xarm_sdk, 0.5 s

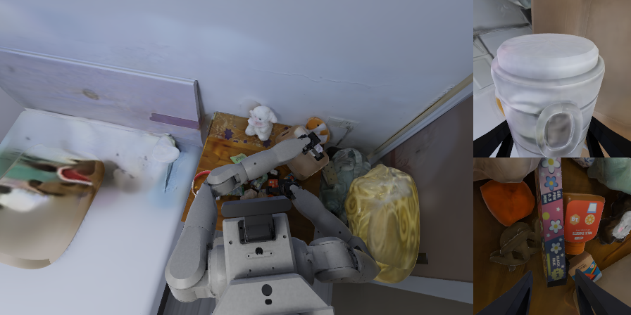R 355 -215 87, 24 -1 -97, 97 -3 24, 42. L 573 -386 186, 36 -43 -83, -39 74 -55, 66. Camera 38 54 1375, 38 -2 -92, -10 -100 -2
right.set_servo_cartesian([355.2, -215.1, 87.0, 165.9, 0.1, 88.0])
right.set_gripper_position(397)
left.set_servo_cartesian([572.9, -386.4, 185.9, -146.3, 5.9, -148.6])
left.set_gripper_position(622)

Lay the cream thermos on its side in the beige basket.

right.set_servo_cartesian([363.7, -218.3, 59.1, 165.9, 0.1, 88.7])
right.set_gripper_position(411)
left.set_servo_cartesian([578.0, -392.9, 131.2, -146.2, 5.9, -148.1])
left.set_gripper_position(238)
